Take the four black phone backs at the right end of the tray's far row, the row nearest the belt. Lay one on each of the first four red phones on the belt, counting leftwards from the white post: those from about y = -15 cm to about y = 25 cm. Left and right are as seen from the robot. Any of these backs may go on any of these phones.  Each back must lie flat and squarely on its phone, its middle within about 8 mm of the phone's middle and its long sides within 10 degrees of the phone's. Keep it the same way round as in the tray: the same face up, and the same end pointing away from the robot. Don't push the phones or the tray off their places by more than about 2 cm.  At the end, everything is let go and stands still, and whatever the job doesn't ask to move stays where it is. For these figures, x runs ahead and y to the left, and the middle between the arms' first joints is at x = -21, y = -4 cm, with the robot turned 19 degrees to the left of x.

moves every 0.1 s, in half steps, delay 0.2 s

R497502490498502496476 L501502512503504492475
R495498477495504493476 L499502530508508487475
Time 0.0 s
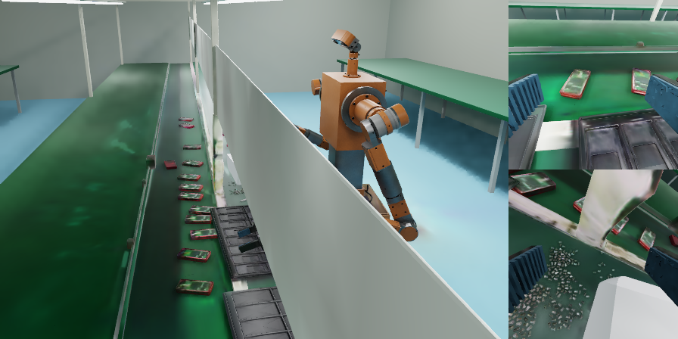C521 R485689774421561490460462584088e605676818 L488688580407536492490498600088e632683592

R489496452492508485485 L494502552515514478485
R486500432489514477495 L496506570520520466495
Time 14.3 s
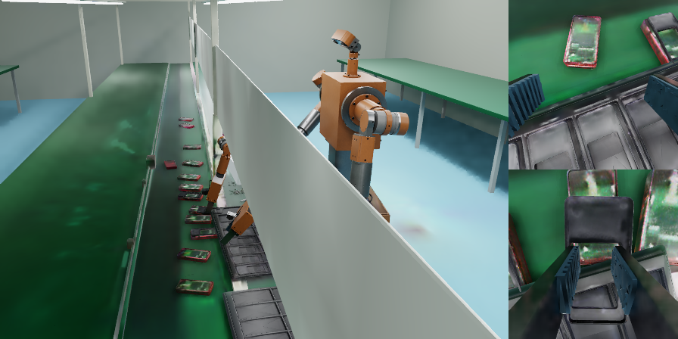C521 R447712692470595505512499599027e533657730 L473703618436577507512501599087e579680572

R482496500500506502510
R490496501500504500510e485494508
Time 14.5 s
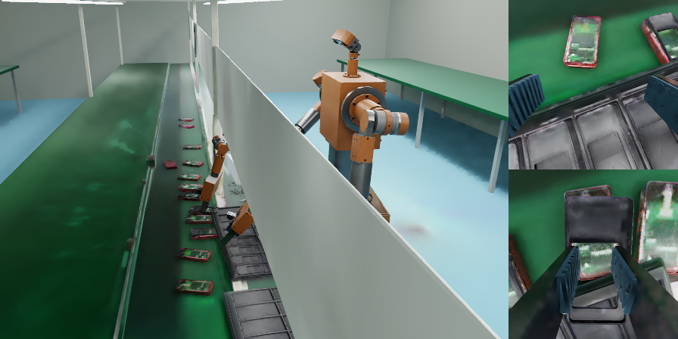C521 R443711692470595506516499599027e530654730 L473703618436577507512501599087e579680572

R496500502500502500510e487496509
R496498502500500502510
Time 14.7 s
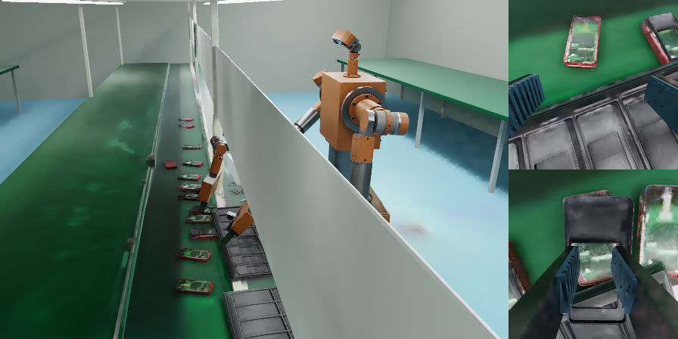C521 R442710691470595506517500598027e529653730 L473703618436577507512501599087e579680572

R498500502500500500510
R500500500500500500510
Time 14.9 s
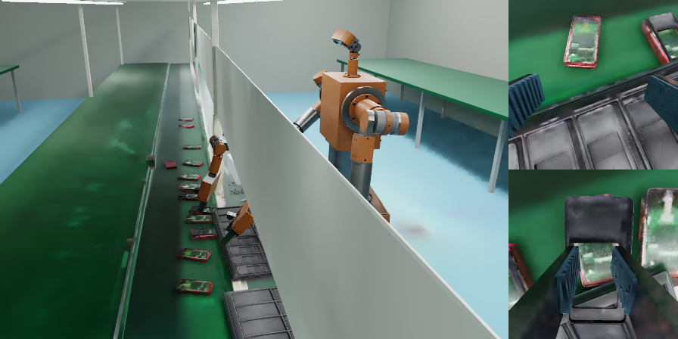C521 R442710691469595506518500598027e528653731 L473703618436577507512501599087e579680572

R500500500500500500510
R500502500500500500510
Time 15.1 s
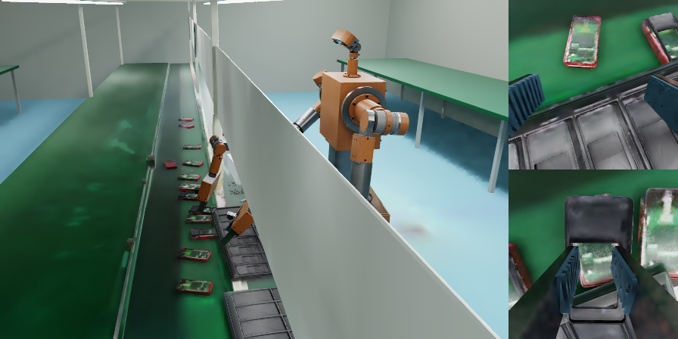C521 R442710691469595506518500598027e528653731 L473703618436577507512501599087e579680572

R500500500500500500510
R496502518500500500510
R490506537502500502510
R480512570501500506510
R473516598501502508510
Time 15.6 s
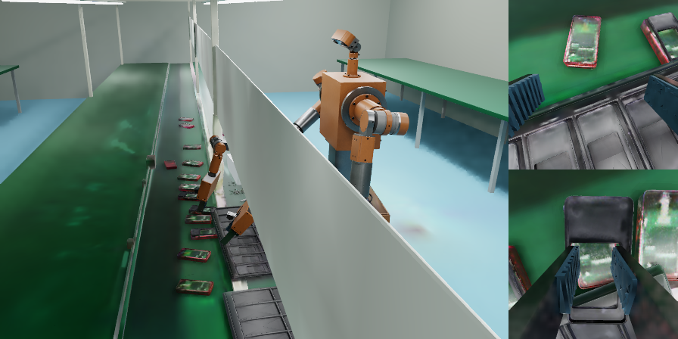C521 R441711695469595506518500598027e528655733 L473703618436577507512501599087e579680572

R477518592501502506510
R483516577502502504510
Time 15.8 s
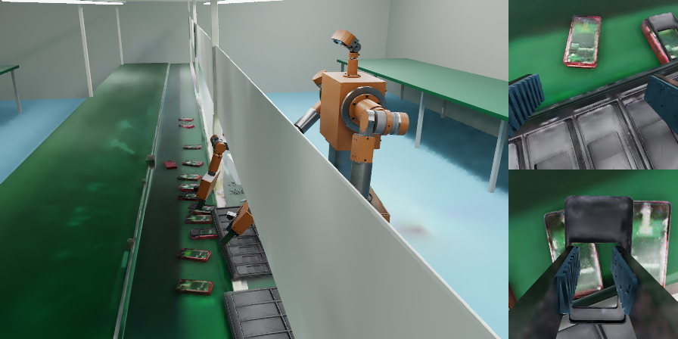C521 R438712705466594507518499598027e529659738 L473703618436577507512501599087e579680572

R486522553502502502510
R488530533502500502510
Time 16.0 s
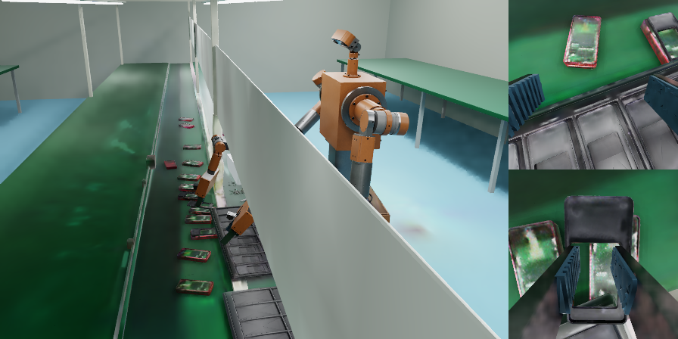C521 R436714713464593507519499598027e530662743 L473703618436577507512501599087e579680572

R501528512502500500510
R514524500500500500510
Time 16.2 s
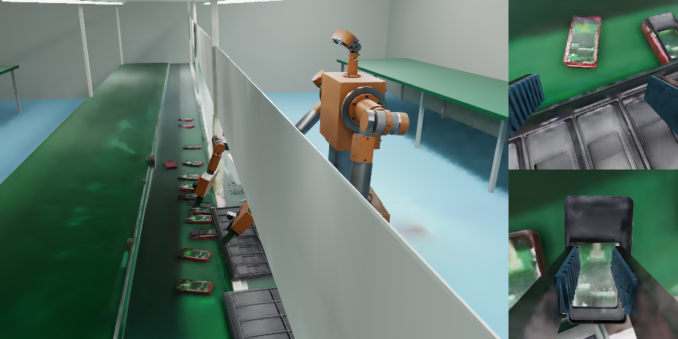C521 R434716717463593508519500598027e530663745 L473703618436577507512501599087e579680572

R521514496500500500510
R525506495500500500510
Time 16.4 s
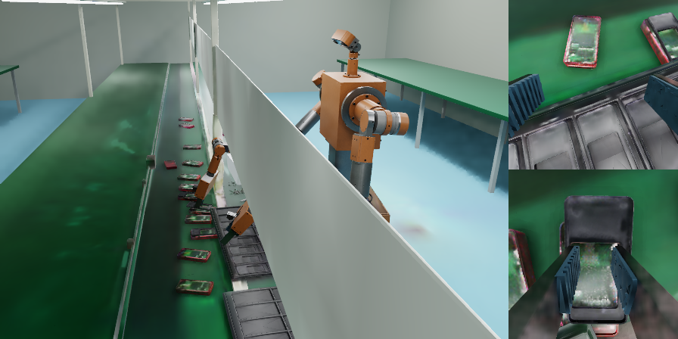C521 R435719718463592508519499598027e531664746 L473703618436577507512501599087e579680572

R521506494500500500510
R512504497500500500510
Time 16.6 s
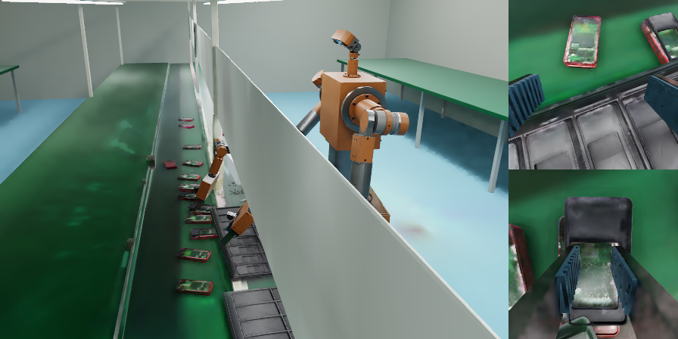C521 R437719717462592508519499598027e533666746 L473703618436577507512501599087e579680572

R502502496500500498510
R497500494500500498510
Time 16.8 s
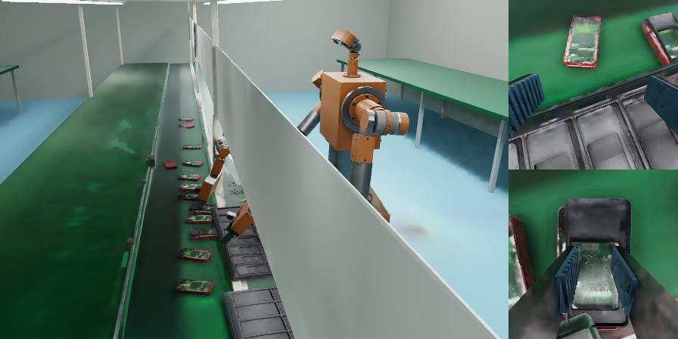C521 R438719717462592508519499598027e534666746 L473703618436577507512501599087e579680572

R497500494500500500510
R496500496500500500510
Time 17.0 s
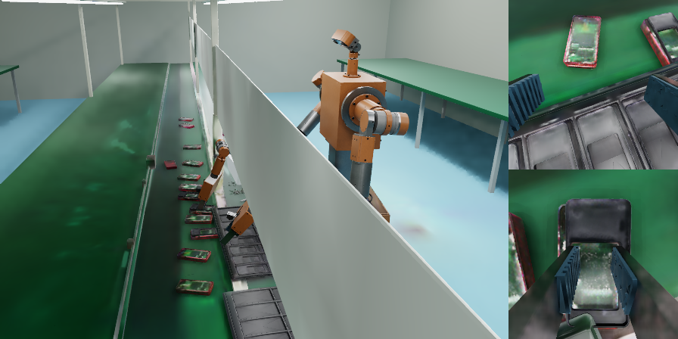C521 R438719717463593509520499598027e534666745 L473703618436577507512501599087e579680572

R498500498500500500496
hold
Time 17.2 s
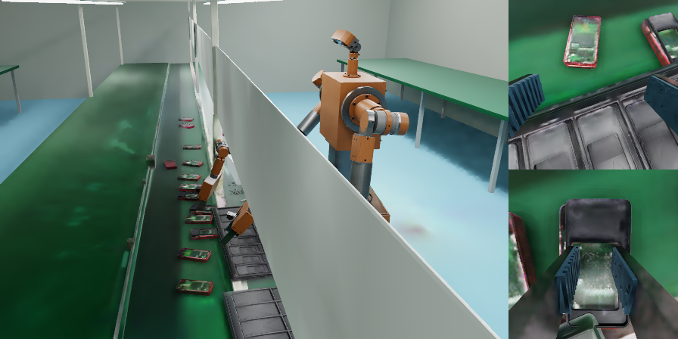C521 R438719716463593509519498598027e534666745 L473703618436577507512501599087e579680572

hold
hold
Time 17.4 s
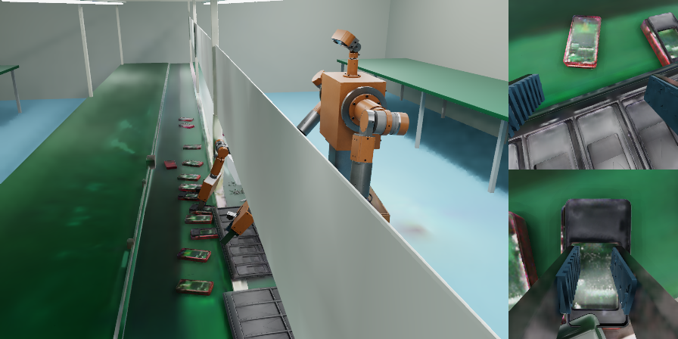C521 R438720716463593509519499598025e534665745 L473703618436577507512501599087e579680572

hold
hold
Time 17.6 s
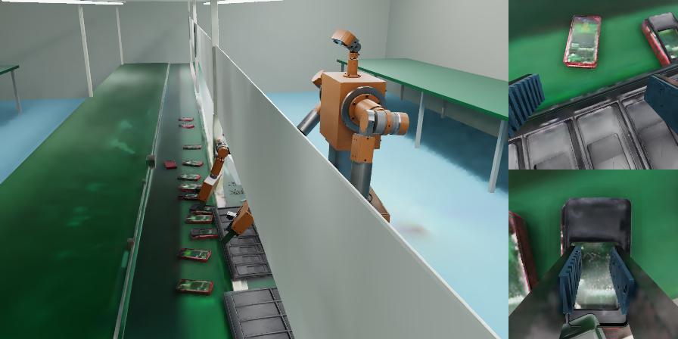C521 R438720716463593509519499598025e534665745 L473703618436577507512501599087e579680572

R500490500
R500478500
R505464493500498500500
R512458487500496500500
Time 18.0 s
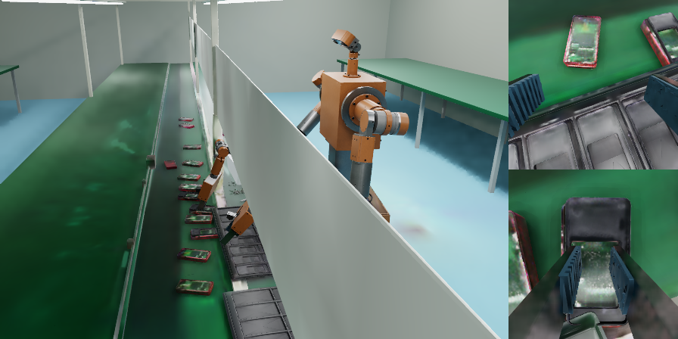C521 R438718716464593509520499598025e534665745 L473703618436577507512501599087e579680572

R532468469498490500500
R550482451498484498500
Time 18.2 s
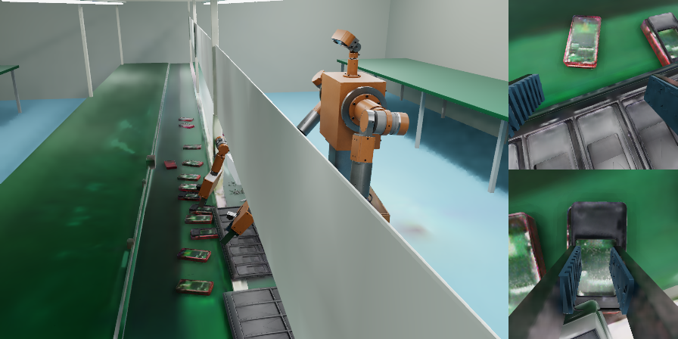C521 R440714715464593508519499598025e534665744 L473703618436577507512501599087e579680572

R566486433500480496523
R580486421500476496523
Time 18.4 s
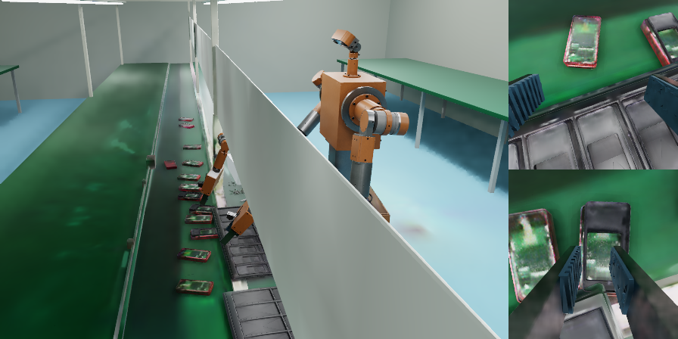C521 R445711710464593505513499599025e537666742 L473703618436577507512501599087e579680572

R584484417500474498514
R584484419500476496500
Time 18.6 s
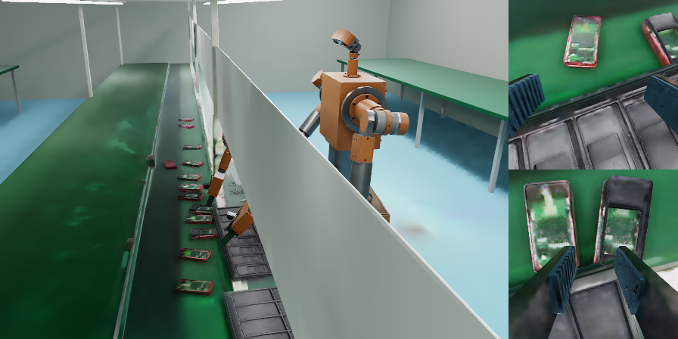C521 R453709701465594503504499600046e541667739 L473703618436577507512501599087e579680572

R582484419500476496500
R580482421498476498500
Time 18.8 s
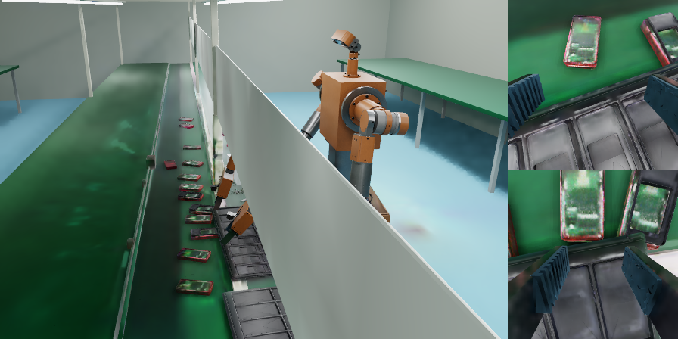C521 R462708692466594500495498600047e546668735 L473703618436577507512501599087e579680572

R570484432498480498500
R557488444500484496500
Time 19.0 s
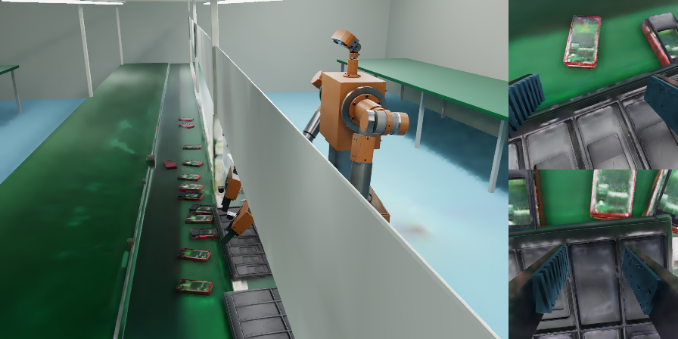C521 R471706684468595496485499599047e550668732 L473703618436577507512501599087e579680572

R541498460500488498500e505500494
R527506471500492500500e502504504
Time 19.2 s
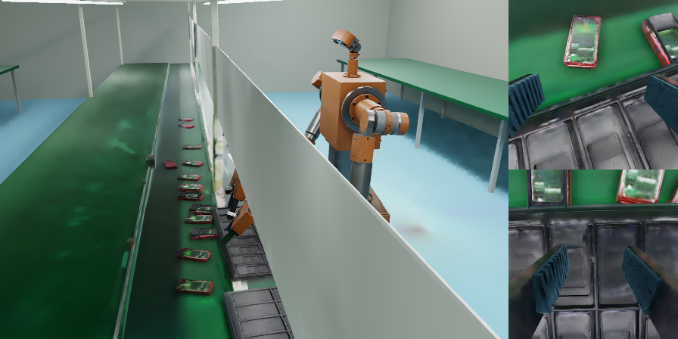C521 R477704677469595494479499598047e552668729 L473703618436577507512501599087e579680572

R514520487
R504530496
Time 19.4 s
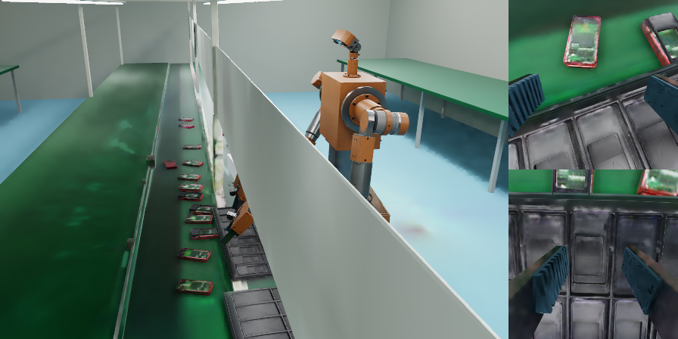C521 R481705674470595493476499597047e553668729 L473703618436577507512501599087e579680572

R502528498
R502522500
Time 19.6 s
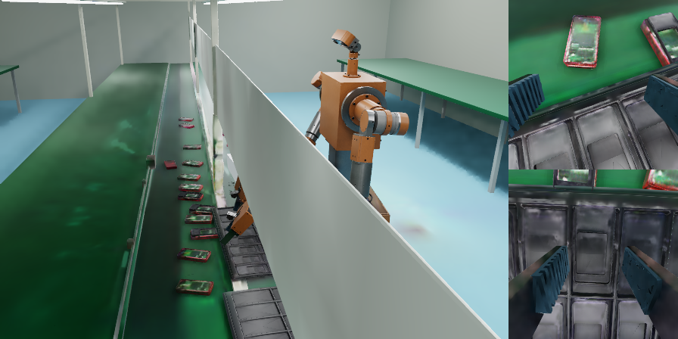C521 R481708673470595493475499597047e554668730 L473703618436577507512501599087e579680572

R502514502e492506513
R500510502e488504515
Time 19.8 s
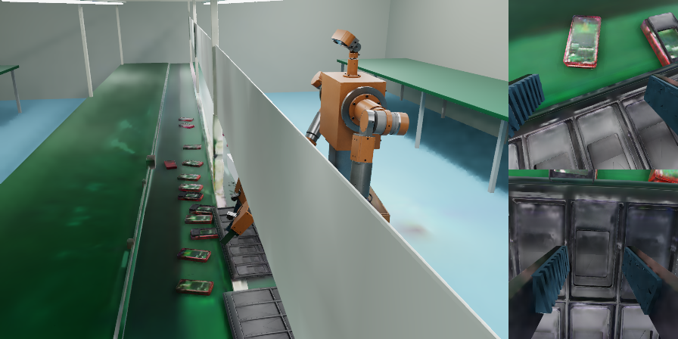C521 R482710673470595493475499597047e554669730 L473703618436577507512501599087e579680572

R498504502
hold
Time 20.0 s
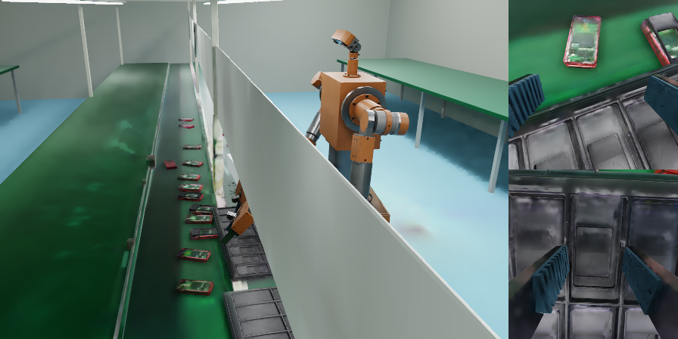C521 R482712673470595493475499597047e554670732 L473703618436577507512501599087e579680572

hold
hold
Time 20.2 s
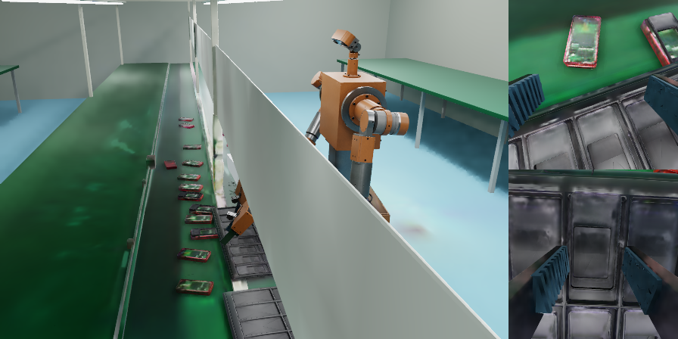C521 R482712673470595493475499597047e554670732 L473703618436577507512501599087e579680572

R489506493500502500469
R475510487500506500469
R479516490500506500478
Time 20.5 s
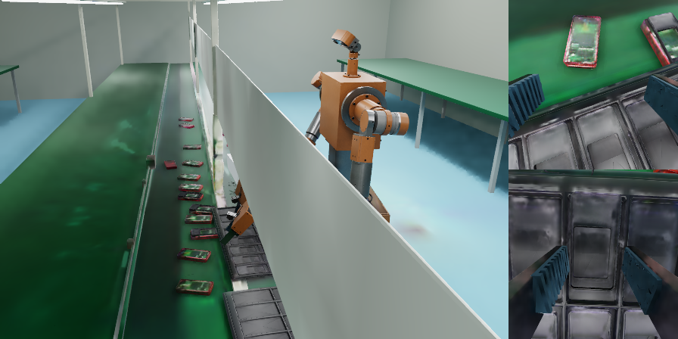C521 R481713673470595494476499597038e553669732 L473703618436577507512501599087e579680572

R485522492500504500491
R494524497
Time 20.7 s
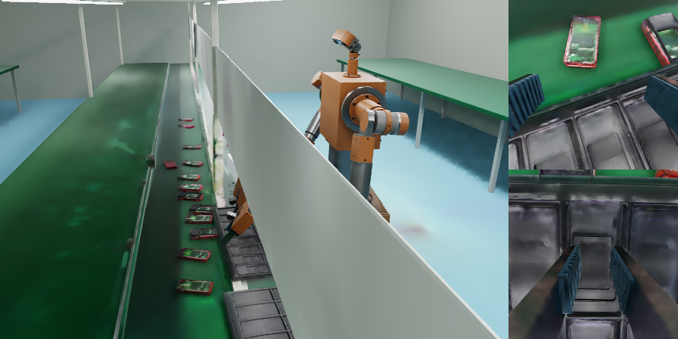C521 R478714672469595494478499598020e551668731 L473703618436577507512501599087e579680572

R502522502
R502514504e492506513
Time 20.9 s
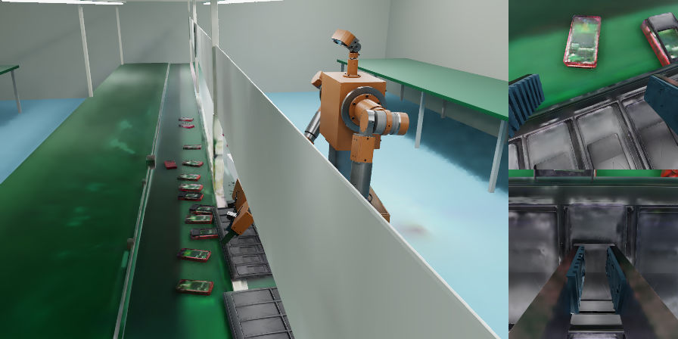C521 R477717671470595494479499598018e551668731 L473703618436577507512501599087e579680572

R502510504e490504513
R500504502500500500521
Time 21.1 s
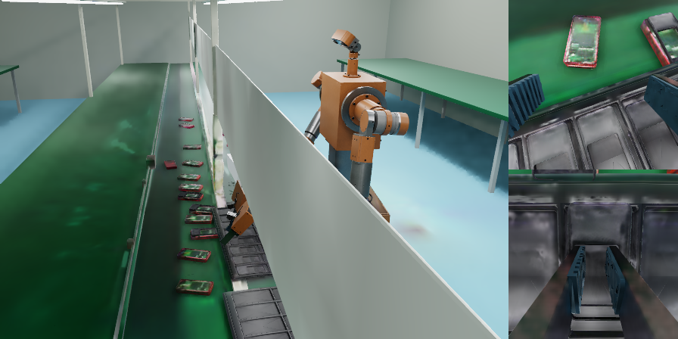C521 R478718671470595494479500598017e551668731 L473703618436577507512501599087e579680572

R500500500500500500521
R500500500500500500512
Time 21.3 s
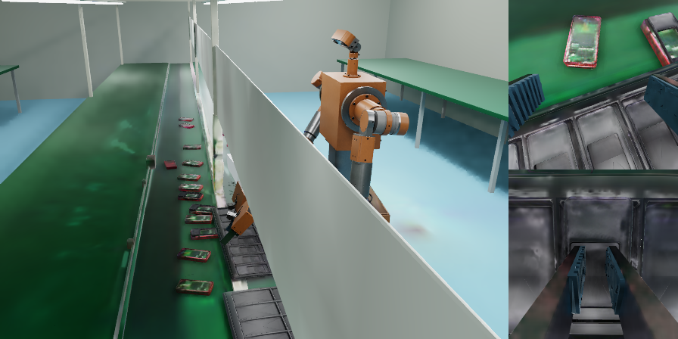C521 R478719671470595494479499598026e550669732 L473703618436577507512501599087e579680572

R500500500500500500510
R500500500500500500510
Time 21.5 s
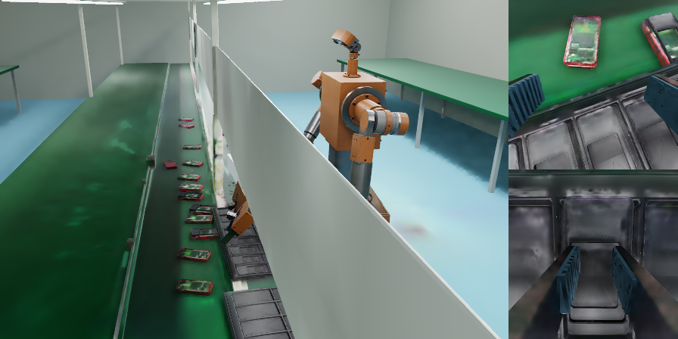C521 R478719671470595494479499598027e550669732 L473703618436577507512501599087e579680572

R500500500500500500510
R500490500500500500510
R500482500500500500510
R490472499500502500510
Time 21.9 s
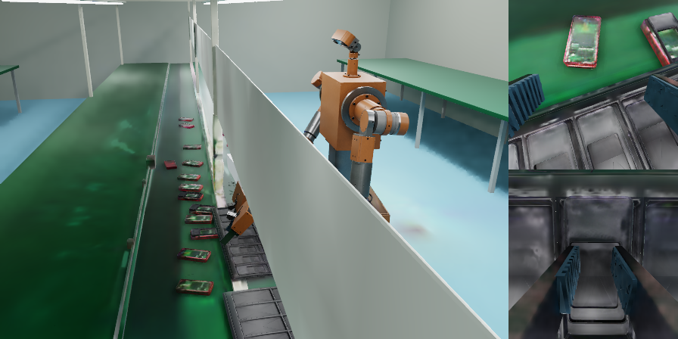C521 R478719672470595494479499598027e550669732 L473703618436577507512501599087e579680572

R480464498500504500510
R450474494500508500510
